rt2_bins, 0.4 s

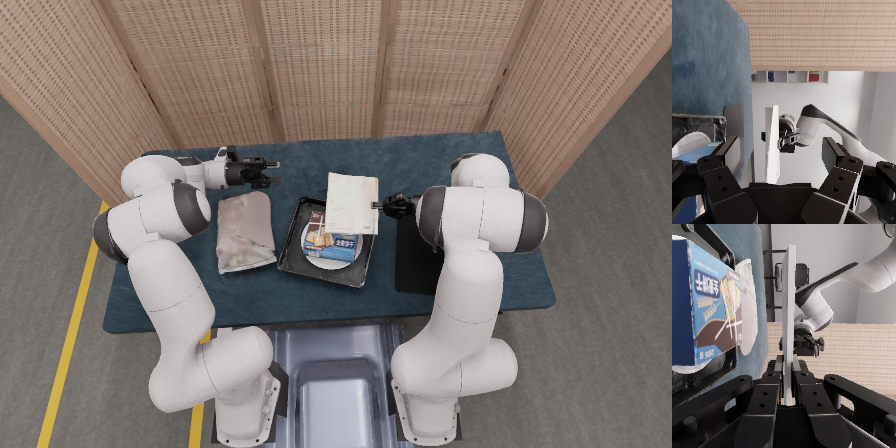R 484 -132 181, 7 99 -8, 1 8 100, 6. L 601 175 201, 4 -100 -3, 0 -3 100, 71. Camera -126 -23 1209, 47 1 -88, -1 -100 -2

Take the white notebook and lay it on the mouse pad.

0 118 93 121 117 128 126 255 127 156 137 128 128 127 0
